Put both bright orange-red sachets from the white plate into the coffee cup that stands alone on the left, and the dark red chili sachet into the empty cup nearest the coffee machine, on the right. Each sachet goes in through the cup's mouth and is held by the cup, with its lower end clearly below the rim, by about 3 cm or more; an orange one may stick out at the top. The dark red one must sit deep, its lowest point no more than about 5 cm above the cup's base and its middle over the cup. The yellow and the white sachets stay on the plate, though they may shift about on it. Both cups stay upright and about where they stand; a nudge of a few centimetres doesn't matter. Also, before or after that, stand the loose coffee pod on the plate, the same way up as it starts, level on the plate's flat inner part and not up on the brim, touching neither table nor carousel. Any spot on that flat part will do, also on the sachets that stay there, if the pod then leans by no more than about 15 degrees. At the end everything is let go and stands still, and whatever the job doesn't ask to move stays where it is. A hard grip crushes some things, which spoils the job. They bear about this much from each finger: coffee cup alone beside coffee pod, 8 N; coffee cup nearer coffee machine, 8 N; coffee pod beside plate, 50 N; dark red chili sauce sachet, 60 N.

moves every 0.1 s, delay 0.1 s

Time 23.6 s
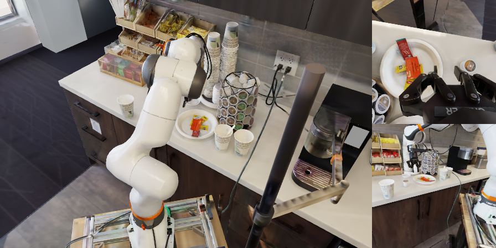C542 R488728540476592468412494547047e487626450

R535514494497489496500
R531513495498491496500
R527511496498492496500
R526509496498493496500
R524508497498494496500
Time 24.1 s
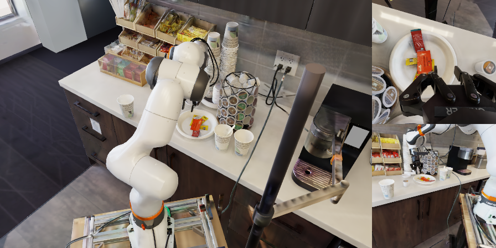C542 R498735538482592464407496537047e489629452

R522507498498494497500
R519505498498495497500
R517504498499496497500
R517503497499496496500
R517502497499496496500
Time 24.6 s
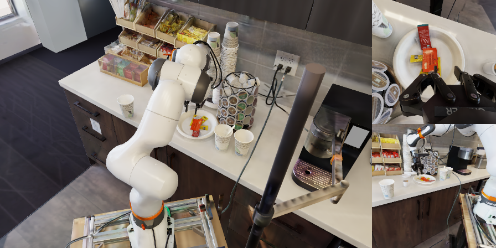C542 R503739537484591463405497532047e490632454

R517502498499496496500
R515501499499496497500
R513500500499497497500
R511499500499498497500
R510498499499498497500
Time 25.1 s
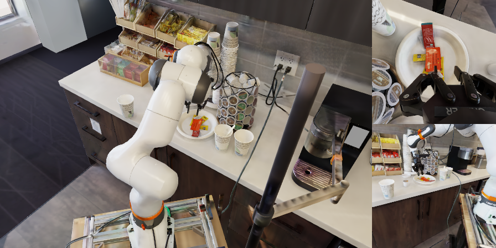C542 R505740537485591462405497531047e491633454

R510497499499498496500
R510497499499498496500
R508497499499498497500
R504498499
R501498498
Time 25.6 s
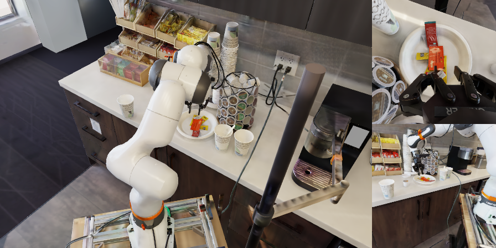C542 R507740537488592462404499529047e491633454

R499499499
R499499499
hold
hold
hold
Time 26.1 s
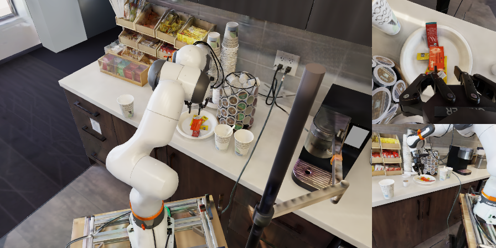C542 R507739537489592461404500528047e490633454

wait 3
R505507494500500500514
R509513489500500500514
R511517486500500500511
R509521487
R506523491
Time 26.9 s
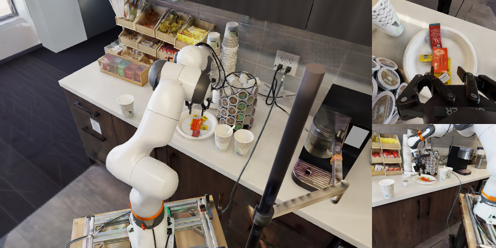C542 R510741534489591460404501529061e491633454

R503521494
R502519496
R500517497
R500516498
R500515499
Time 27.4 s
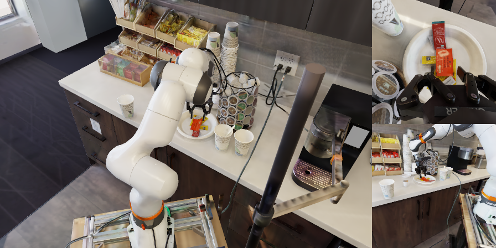C542 R511747532489591459404501529061e492634454

R500516499
R500513500
R500511500
R500508500
R500507500
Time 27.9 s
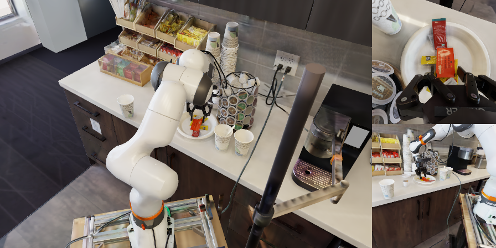C542 R511749532489591459404501529061e492635455

R500506500
R500505499
R499502499
R499500499
R499498499
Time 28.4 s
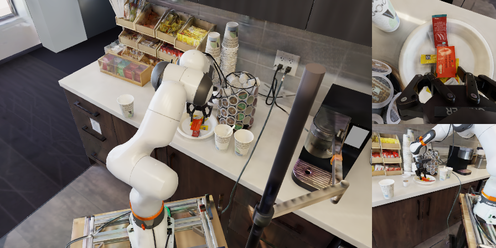C542 R511751532489591461404501529061e492635455

R499497499
R499496499
R499496499
R499497499
R499498499
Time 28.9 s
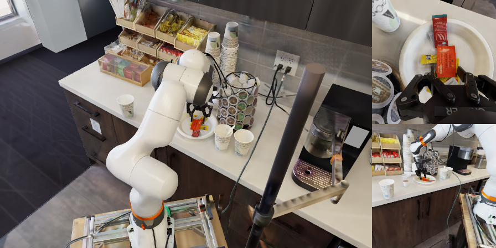C542 R511751532489592461404501529061e492635454

hold
hold
R499501500500500501460
R500501500500500500460
R500501501500500500460
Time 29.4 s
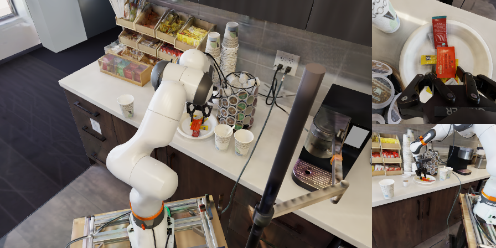C542 R511751532489592461404501528053e492634454

R500501501500500500460
R500501501500500500460
R500501501500500500460
R500501501500500500460
hold
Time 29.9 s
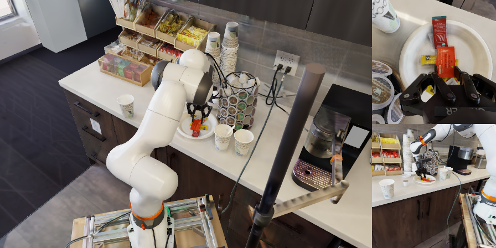C542 R511751532489592461404501528045e492633453

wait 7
R500478501501500499490
R499455501503501498490
R490437503508504494490
R480426502513508491490
R466437499515510490490
R457452495515511490490
R455467491513511491490
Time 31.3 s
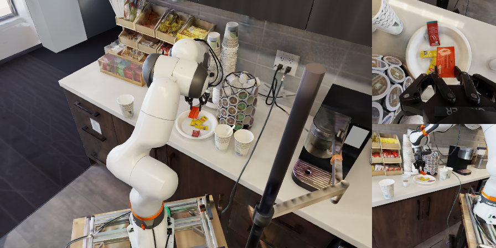C542 R507731538496597475405504532045e486622446

R453477491512511491490
R454480493512511491490
R456481495513511491490
R457479496513511491490
R459478496513511490490
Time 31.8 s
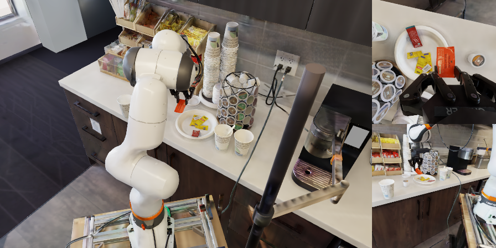C542 R488722540506600494410508544045e474609435

R461478497513510490490
R461478498514510490490
R461477499514511490490
R463478499514511490490
R462478500514511490490
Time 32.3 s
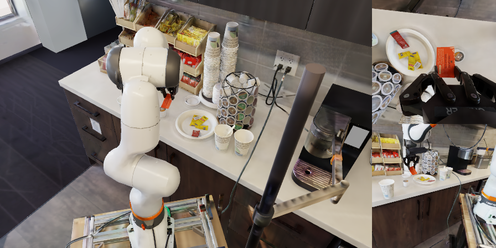C542 R473716543516598508415510552045e466604428

R462478501514510490490
R463479501514510491490
R462480502514510491490
R461481503514511491490
R462483504514511492490
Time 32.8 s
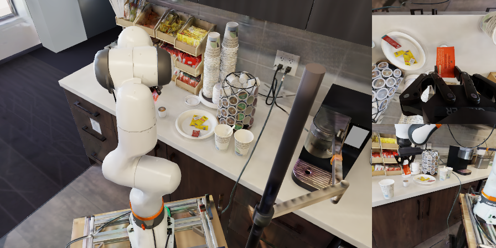C542 R457709545530593522422510562045e459601423

R461486505514511491490
R462488505514511491490
R463489506513511491490
R461492508513511491490
R460495512513512491490
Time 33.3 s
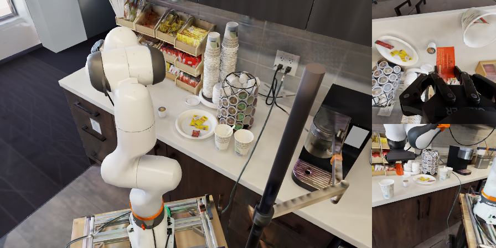C542 R440705546542583536428506569045e455601423

R461498515513512491490
R473500514510510494490
R477502515508508496490
R482501514506507496490
R484500513505507496490
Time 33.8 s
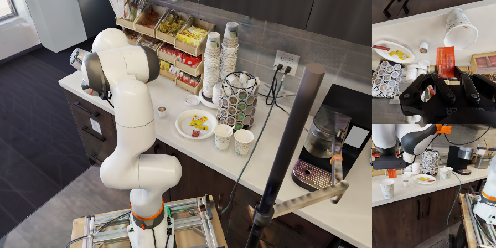C542 R427705548552574543434502575045e450604428

R484500512505507497490
R485500510504506497490
R488500509504506498490
R490500508503506498490
R491500508503505498490
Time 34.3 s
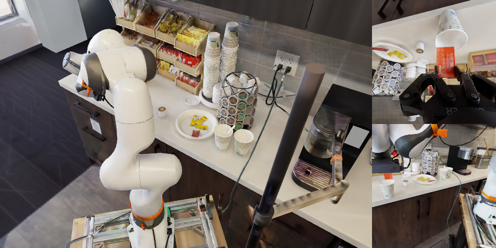C542 R421706550555571545436501577045e448607432

R491499508503505498490
R492499507503505498490
R494499506502505498490
R497499506502505498490
R499499505502504499490
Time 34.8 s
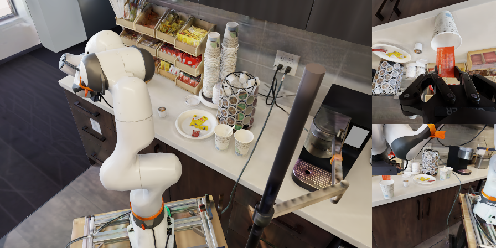C542 R418706551557569545437500578045e446608434

R500498505501504499490
R501498504501504499490
R501498504501504499490
R500499504501503499490
R499500503
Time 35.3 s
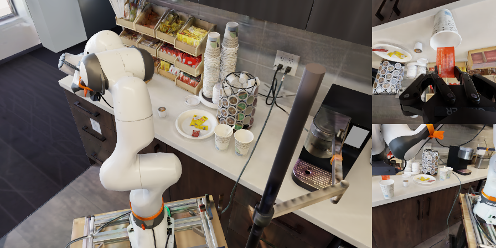C542 R418706551558568545439500579045e445609435

hold
hold
hold
hold
hold
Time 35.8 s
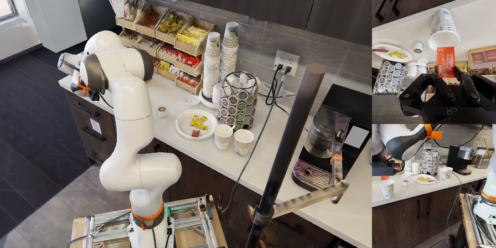C542 R417706552559567544440500580045e445610437

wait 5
R502514499
R504527500
R504531500
R503536500
R501534501
R499530501
R498526501
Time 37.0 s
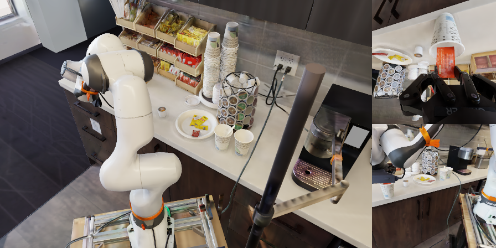C542 R419715552561566543441501581045e444613441

R498518501
R498515501
R498514501
R498514501
R498515501
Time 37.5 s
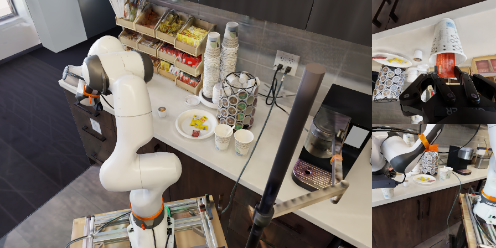C542 R419721552561566543441501581046e444615443

R498516501
R498516501
R498513501
R498509501
R498507501
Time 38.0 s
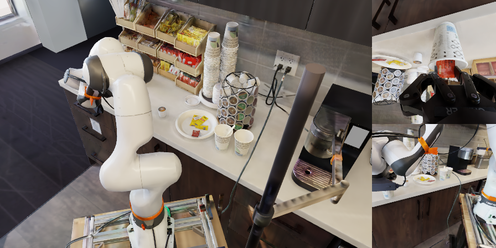C542 R419724552561566543441501581046e443616444

R498505501
R498505501
R498505501
R499504500
R499503499
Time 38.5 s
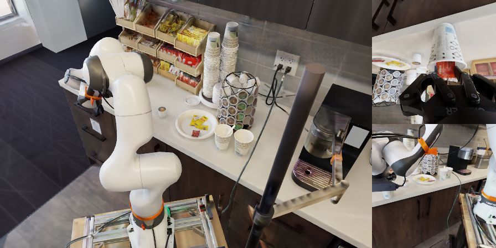C542 R419725553560567544441500580046e443617445

R500502498
hold
hold
hold
hold
